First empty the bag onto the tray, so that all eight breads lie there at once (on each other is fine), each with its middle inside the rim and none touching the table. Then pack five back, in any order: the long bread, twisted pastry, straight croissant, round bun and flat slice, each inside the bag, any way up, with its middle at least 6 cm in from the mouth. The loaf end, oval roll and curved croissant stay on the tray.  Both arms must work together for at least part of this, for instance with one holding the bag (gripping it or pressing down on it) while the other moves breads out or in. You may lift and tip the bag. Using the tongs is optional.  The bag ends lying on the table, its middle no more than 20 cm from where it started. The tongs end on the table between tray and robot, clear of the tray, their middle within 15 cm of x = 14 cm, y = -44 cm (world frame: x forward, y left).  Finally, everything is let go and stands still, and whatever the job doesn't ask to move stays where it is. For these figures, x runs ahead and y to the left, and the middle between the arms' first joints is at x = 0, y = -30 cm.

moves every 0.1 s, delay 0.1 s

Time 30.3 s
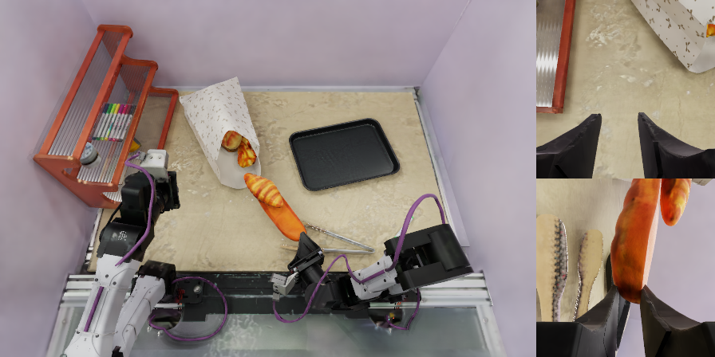C562 R526723324451520585495402520018 L437694349501552585600499499037

R534504541502522494490
R533503545502521495490
R530503544502518495490
R520504530501511495490
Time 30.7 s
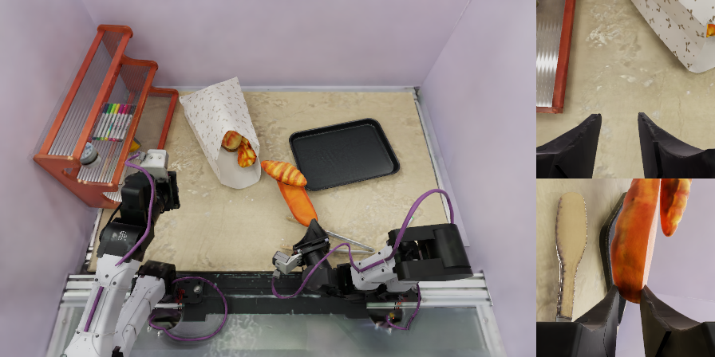C562 R535723336471520594499402520018 L437694349501552585600499499037

R517505529500508495490
R516503531500507497490
R516504530500506496490
R521505533500506496490
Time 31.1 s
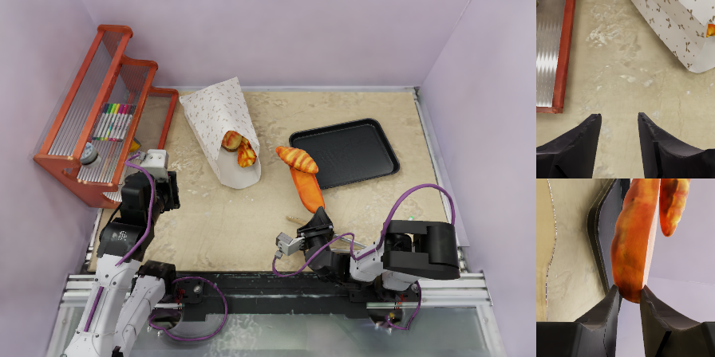C562 R541723346482520596500402520017 L437694349501552585600499499037

R519504533499504496490
R516504531499503497490
R520504534499504497490
R519505534499502498490
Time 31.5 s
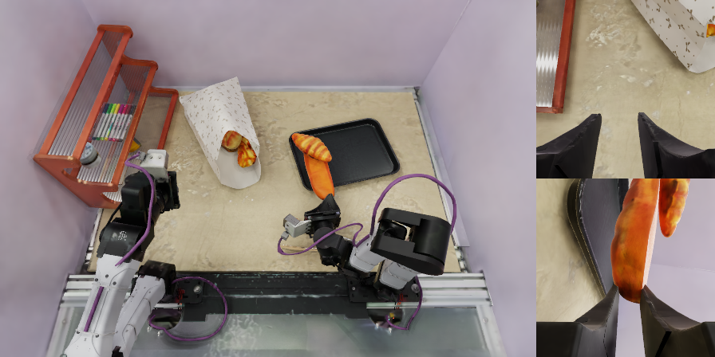C562 R548723355489520597500402520017 L437694349501552585600499499037

R517505531
R521504531499501499490
R521503531
R520503528500499499490
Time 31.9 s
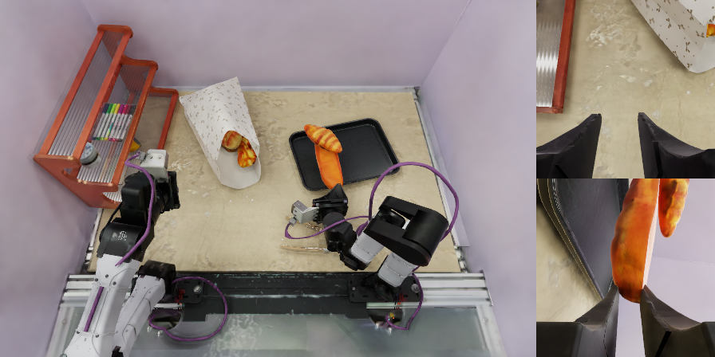C562 R556724364494521598500402521017 L437694349501552585600499499037

R525504528
R524504526500496499490
R523502524500496500490
R528501523500496500490
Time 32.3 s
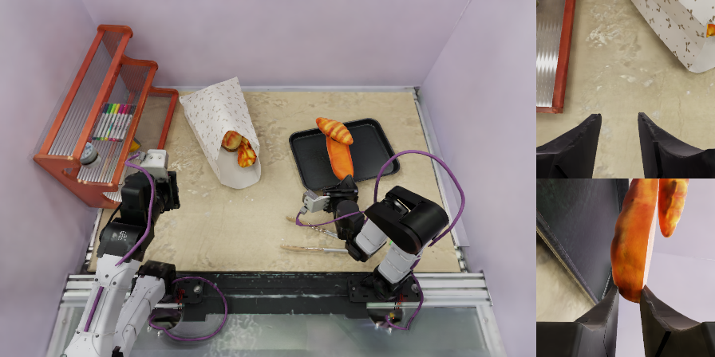C562 R567724372497522598501402522017 L437694349501552585600499499037

R527502522499494500490
R525504520499493500490
R528504519499493500490
R527503519499492500490
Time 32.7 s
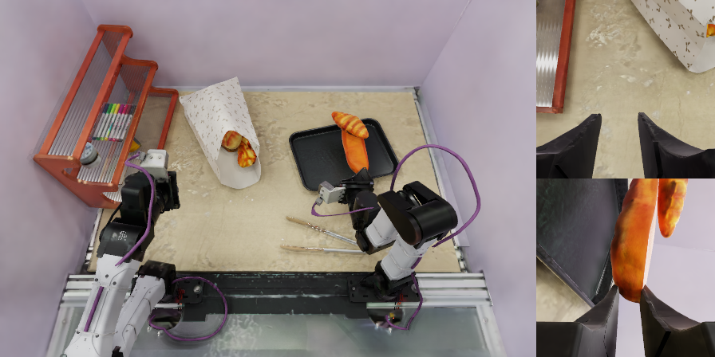C562 R579725377498523597501403523017 L437694349501552585600499499037

R520502517500492500490
R523501517500491500490
R523501517500490500490
R517500516500490500490
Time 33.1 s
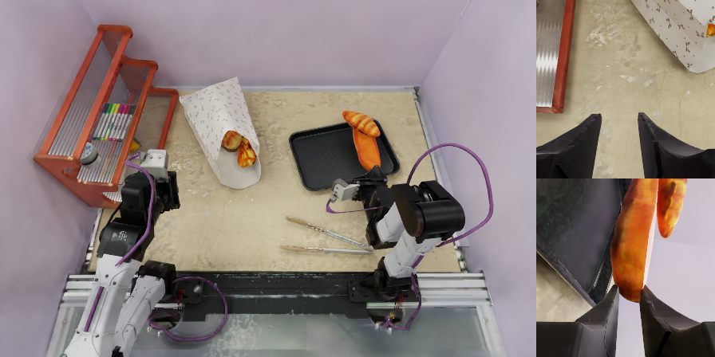C562 R589725380494523597501403523017 L437694349501552585600499499037

R519503514499492500490
R513506512497490500490
R514508511496490500490
R514508509496493500490
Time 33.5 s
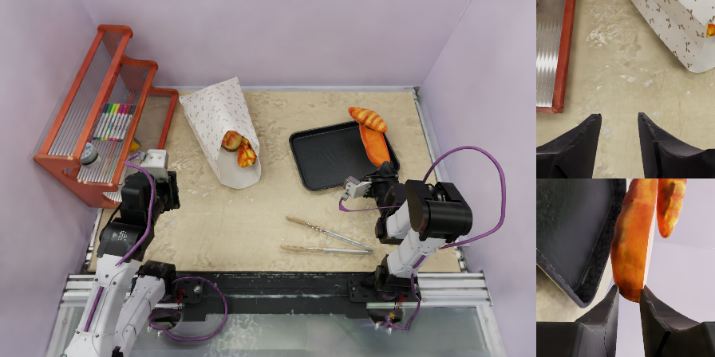C562 R597724383492523597500403523017 L437694349501552585600499499037

R508510508495494499490
R504512507494494499490
R507512507494495499490
R509510506495496499490
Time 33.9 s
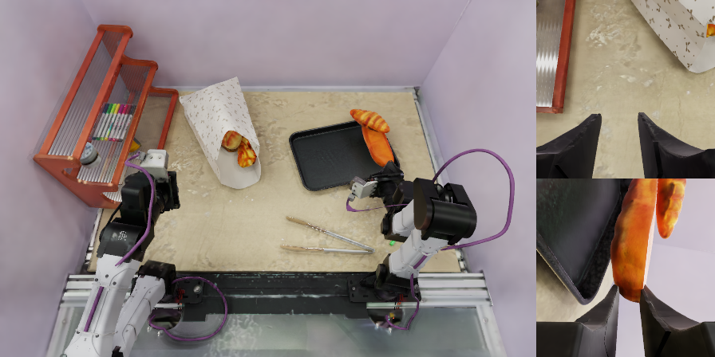C562 R599727383488527596498404527017 L437694349501552585600499499037

R506510505495497499490
R502511505495497498490
R501512505494498498490
R501513505494498497490
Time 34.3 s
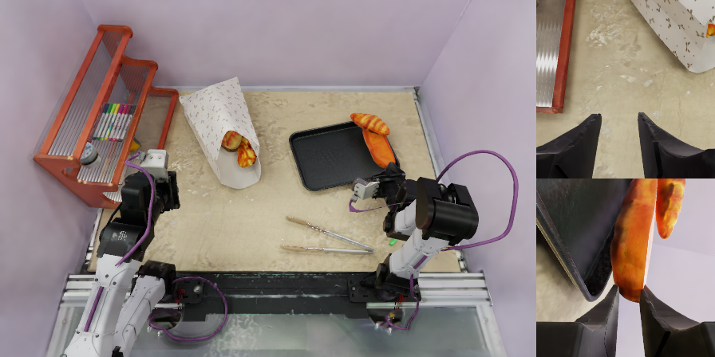C562 R600729383488531594495405530017 L437694349501552585600499499037

R502510505495498498490
R503508505496499499490
R503505505
R502503505
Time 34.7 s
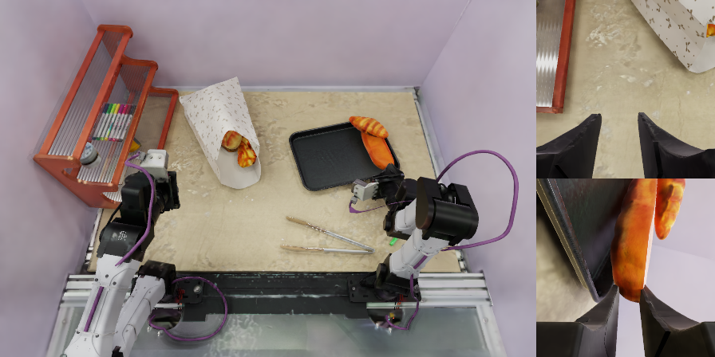C562 R600731383487534593493406533017 L437694349501552585600499499037

R502503505
R503503505
R501503504
R501503502
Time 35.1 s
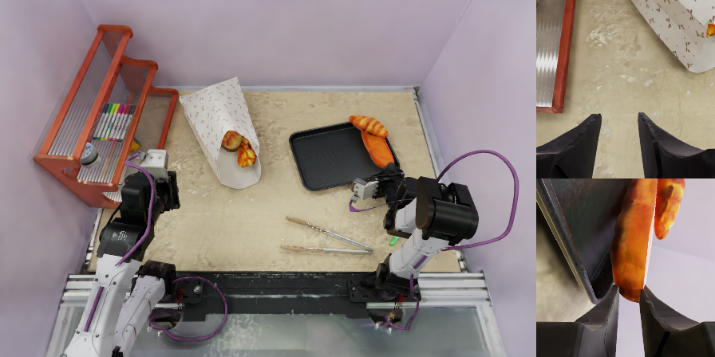C562 R601730385487534593492406533017 L437694349501552585600499499037

R500504500
R500504499
R500503499
R500503499
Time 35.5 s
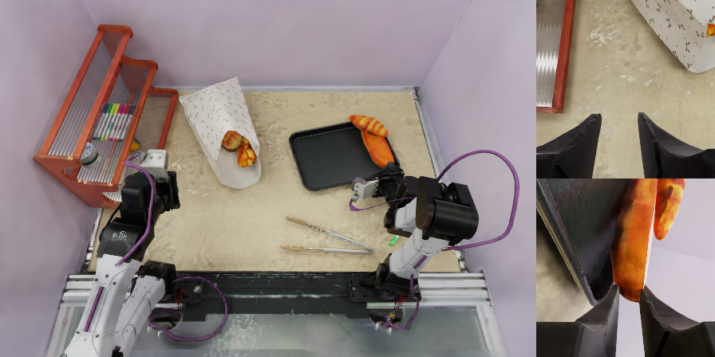C562 R601731385487534593493406534017 L437694349501552585600499499037

R500503499
R500502499
R500502499
hold
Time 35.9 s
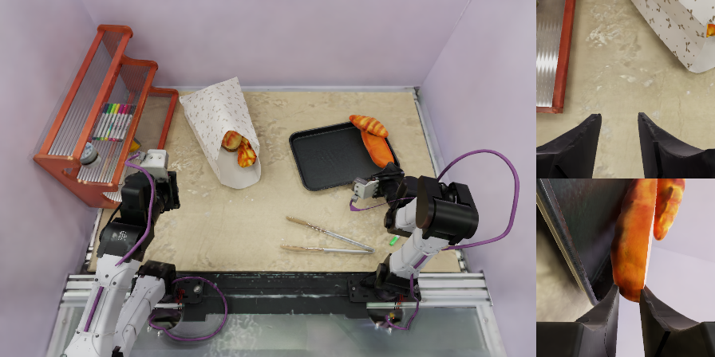C562 R601731385487535593493406534017 L437694349501552585600499499037

hold
hold
R500501499500500500517
R500501499500500500517
R500501499500500500515
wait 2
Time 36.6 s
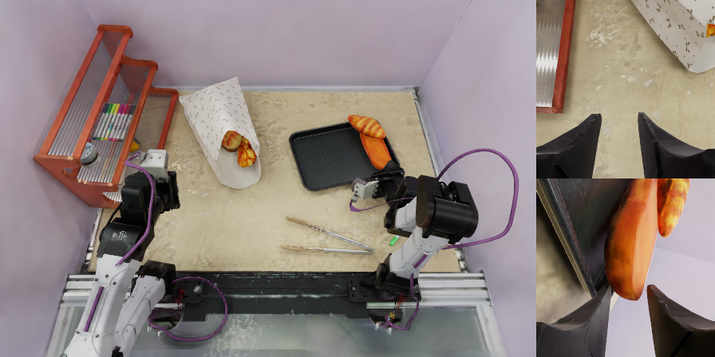C562 R601732385486535593493407535033 L437694349501552585600499499037

R500498500
hold
R500498496
R500498493
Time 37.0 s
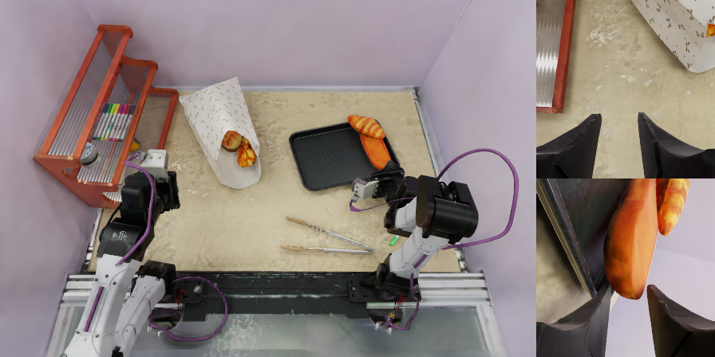C562 R601732385486535593493406535033 L437694349501552585600499499037

R499497483
R498495475
R489486472
R480477473
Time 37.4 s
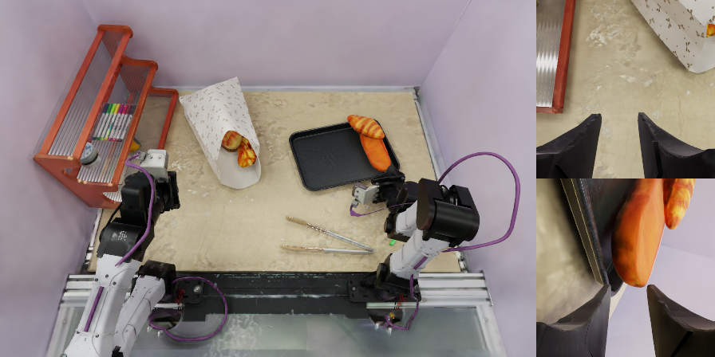C562 R600731379487536593494407535033 L437694349501552585600499499037

R468477478501498500500
R460486480497497501500
R464501482493499502500
R467513481489499502511
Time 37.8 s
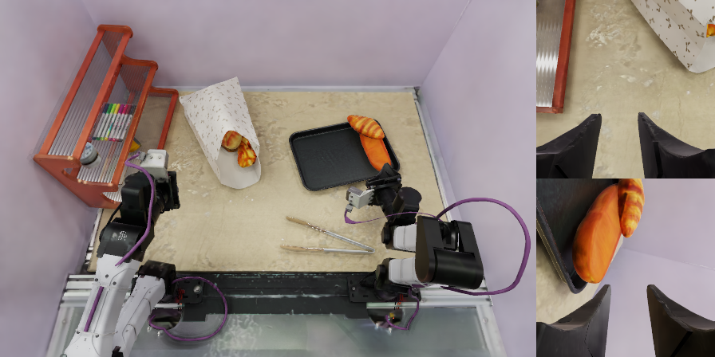C562 R588718375480526595488404524033 L437694349501552585600499499037

R467519481488498502511
R465519482488497502508
R462516483490496501509
R463515484490496501508
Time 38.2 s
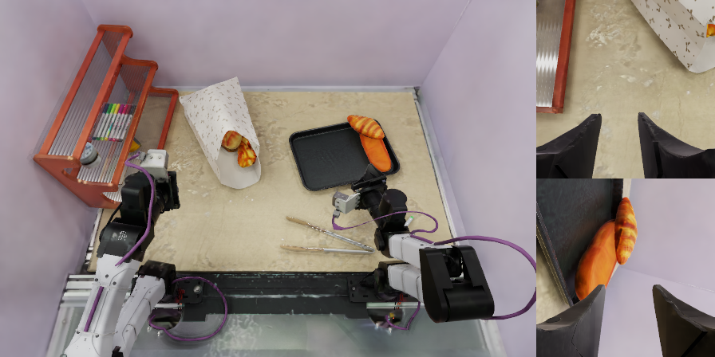C562 R575718371472530591486405527045 L437694349501552585600499499037

R463513486491496500506
R464510489492497500500
R463506492494497500500
R462501496496498501500
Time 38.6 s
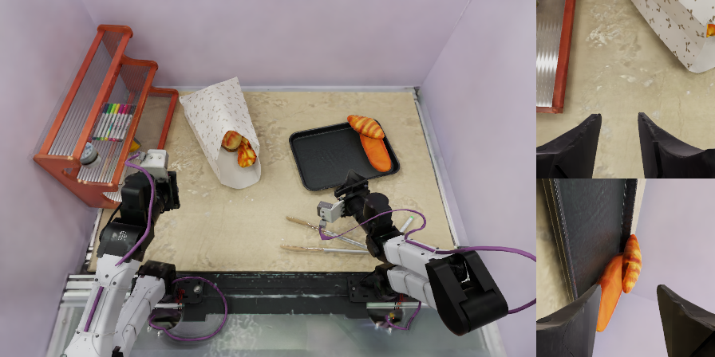C562 R560721367462535586482407531051 L437694349501552585600499499037

R461499499497499501500
R460499500498500501500
R460497501499500502500
R460494503500500503500
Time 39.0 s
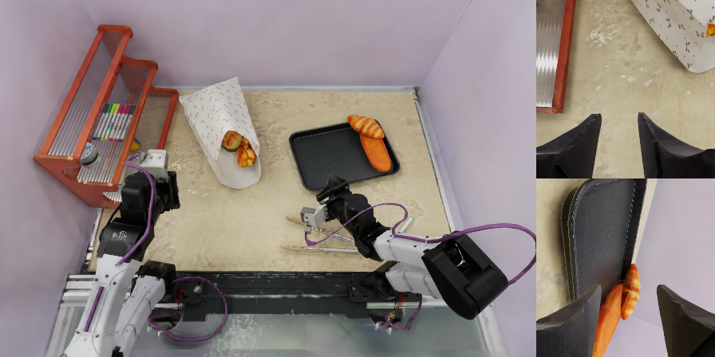C562 R546723365456540581477408533051 L437694349501552585600499499037

R459491504501500504500
R457489504502500505500
R455490504502500505500
R455491503502500504500
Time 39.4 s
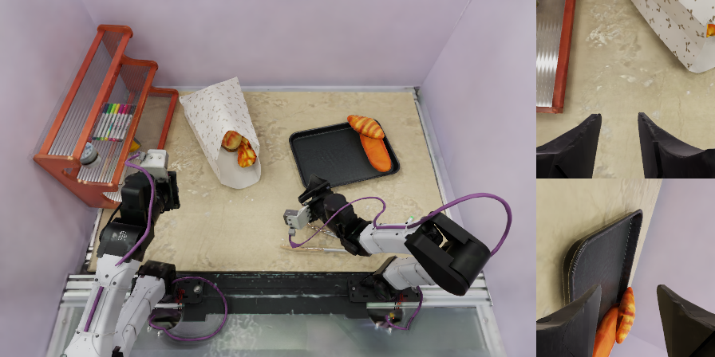C562 R532723365452541578476409533051 L437694349501552585600499499037

R456492504501500504500
R456493506501501504500
R456495509501502504500
R457498510501503503500
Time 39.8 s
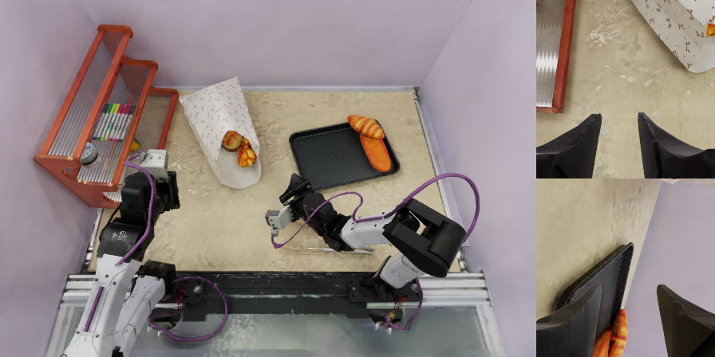C562 R518723367448540576475408531051 L437694349501552585600499499037

R458500512502505503500
R459501514502506502500
R461501515502507502500
R473499511502507502500
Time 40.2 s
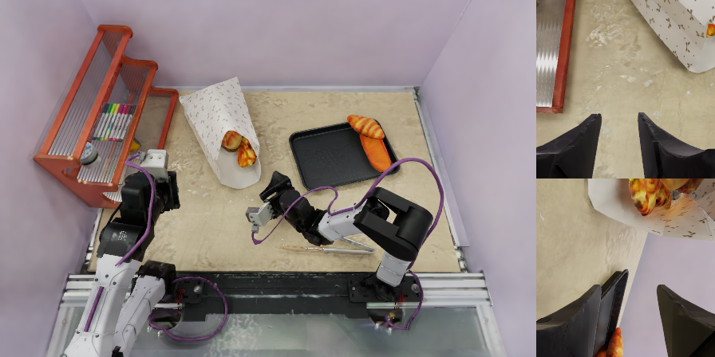C562 R505726371449540576475408531051 L437694349501552585600499499037

R479499509501507502500
R483501507501506501500
R482503508500506501500
R483504506500505500500
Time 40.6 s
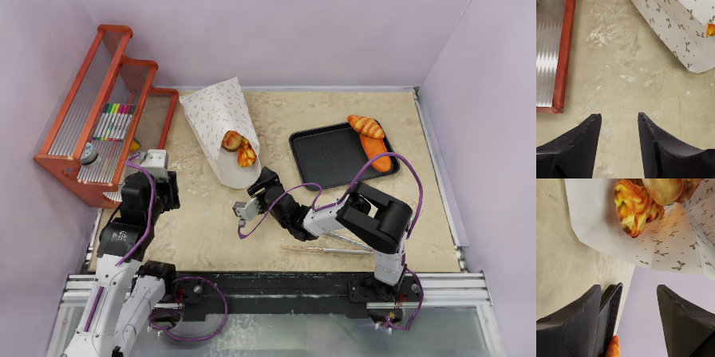C562 R498726375451537579477407530051 L437694349501552585600499499037

R487503504500505499500
R490503502500505499500
R491503501499504499500
R491504501499504499500
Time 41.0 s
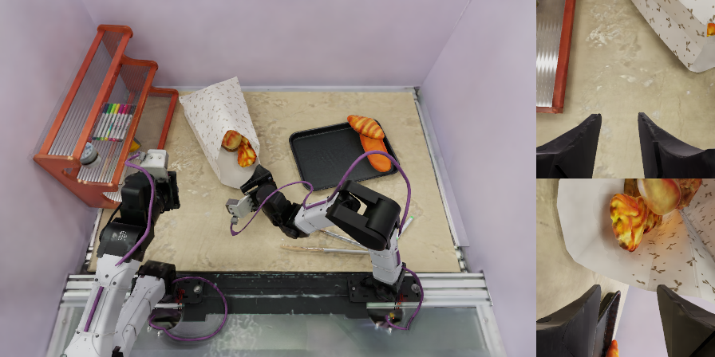C562 R494727376453537580477407529051 L437694349501552585600499499037

R491504501499504499500
R491504501499504499500
R494503499499504499500
R496502498499503499500
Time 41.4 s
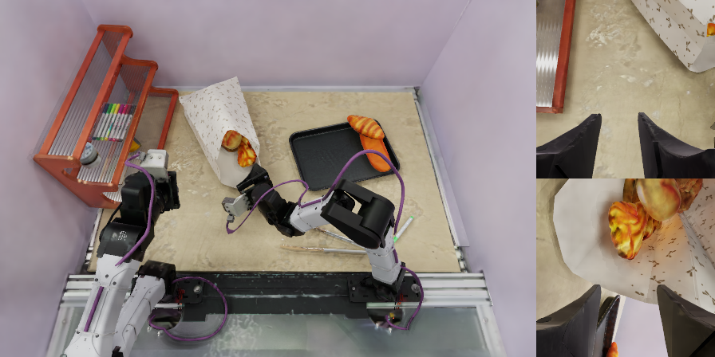C562 R492728378454537581477407530051 L437694349501552585600499499037

R498501496499503500500
R498501496499503500500
R498501496499503500500
R498501496
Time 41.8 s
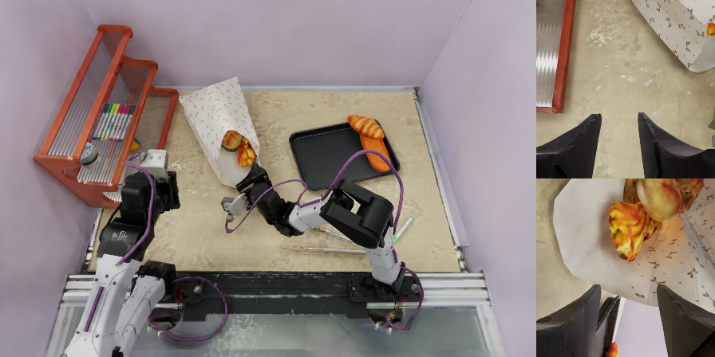C562 R492728378454537581478407530051 L437694349501552585600499499037

R498501497
hold
R501502500
R501501501
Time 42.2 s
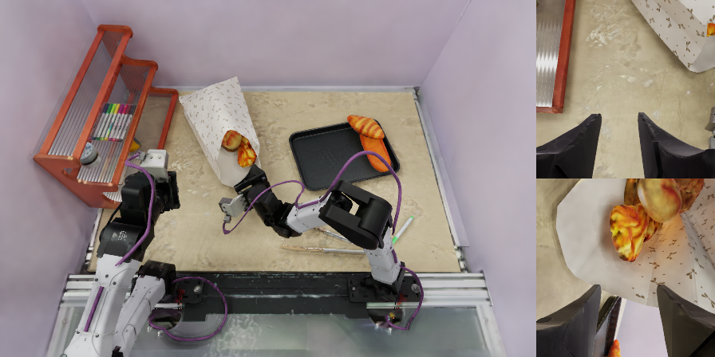C562 R491728377456538582478407531051 L437694349501552585600499499037

hold
hold
hold
hold
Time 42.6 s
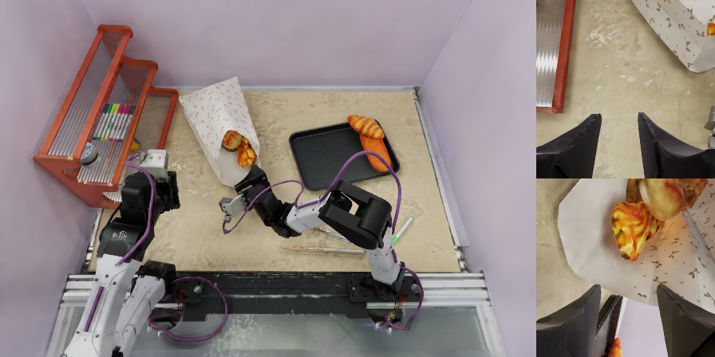C562 R491728377456538582478408531051 L437694349501552585600499499037

hold
R498501504
R496502508
R491506517500498500500
R487509524
R487510527500497499500
R490509528500497499500
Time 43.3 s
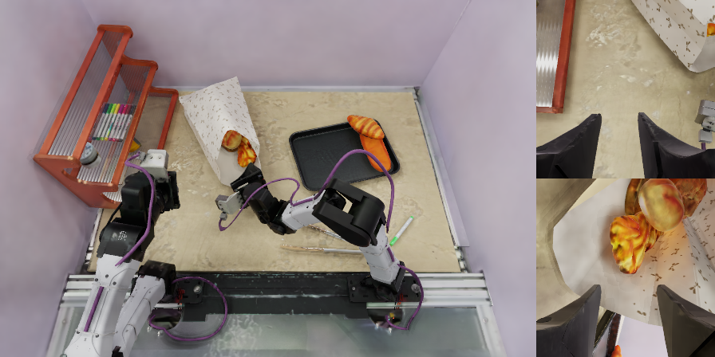C562 R487730382456537581479407531051 L437694349501552585600499499037

R492507525500497498500
R492507523500497498500
R492507521501497498500
R494508520500497498500
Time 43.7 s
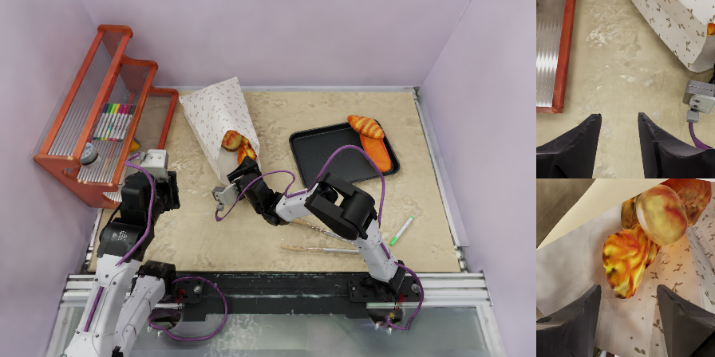C562 R484732389455537581480407531051 L437694349501552585600499499037

R497507515500497497500
R499504512500497498500
R500501507500498498460
R500501505500498498460
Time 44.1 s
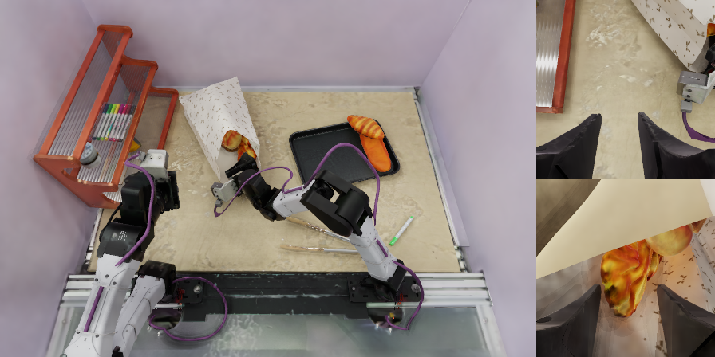C562 R483734392455537581479407531041 L437694349501552585600499499037

R501501504501498498460
R501502503500498498480
R502503503500498498482
R502503503500498498483
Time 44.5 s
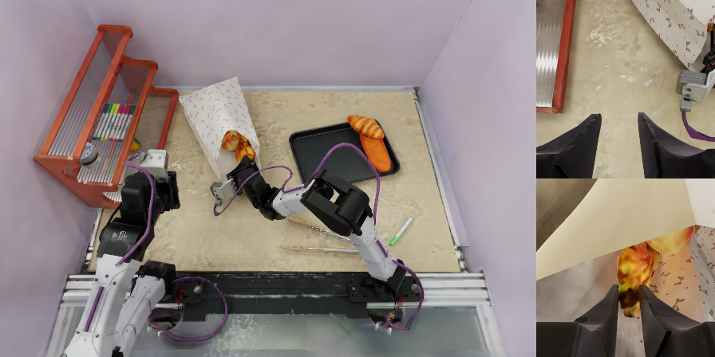C562 R483733392455537581479407531018 L437694349501552585600499499037

R502503503500499498483
R503503503
R501501500
R500499498
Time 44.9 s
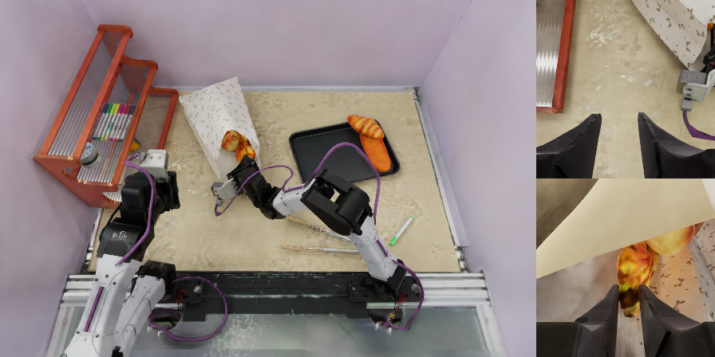C562 R483733393454538580477407530018 L437694349501552585600499499037

R499494495
R497490492
R497486487
R497481482
R499479475500499500490
R500477468
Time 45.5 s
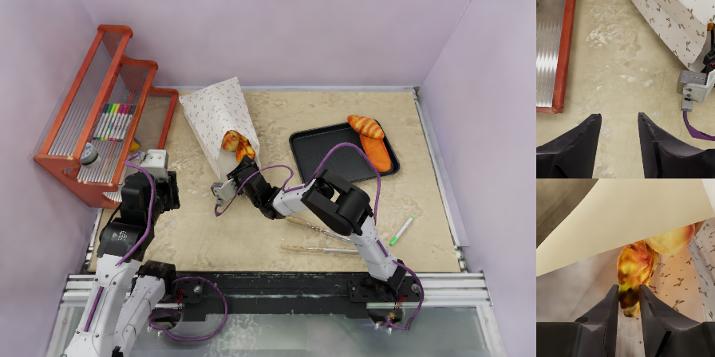C562 R483733392455539580476408531017 L437694349501552585600499499037

R503478462500497501490
R505480459500497502490
R506481460500496503490
R506482464501497504490
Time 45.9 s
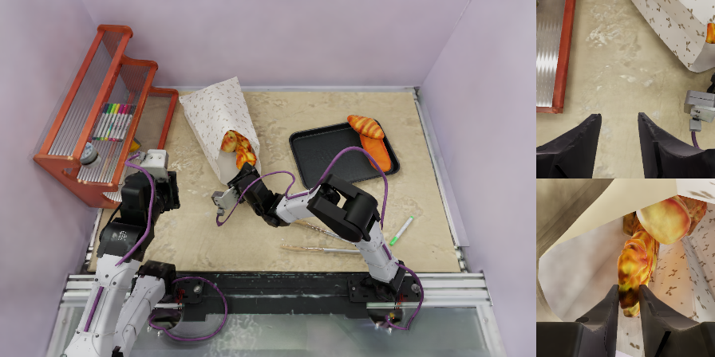C562 R484731382452541578472409530017 L437694349501552585600499499037

R505482469501498505490
R503483478501499505490
R502482481501500506490
R502481483501500506490
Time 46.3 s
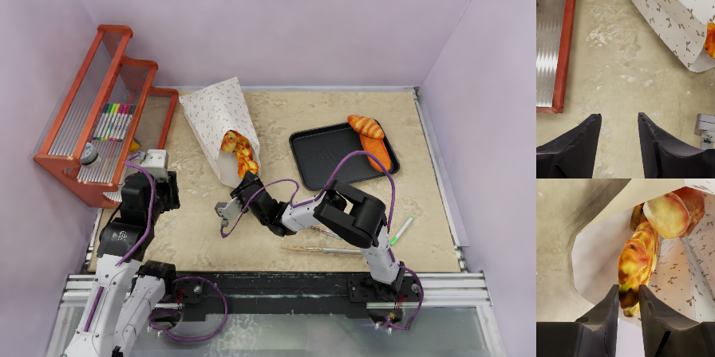C562 R486730376451542576470409530017 L437694349501552585600499499037

R502481482501500506490
R502481482502500506490
R502482482502500506490
R502482483502500506490
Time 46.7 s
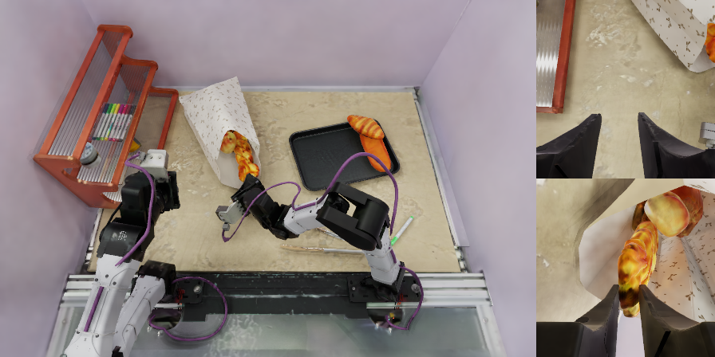C562 R486730373450542575469410530017 L437694349501552585600499499037

R502481484502501507490
R501481487501501507490
R501481490501501507490
R500481492501501507490
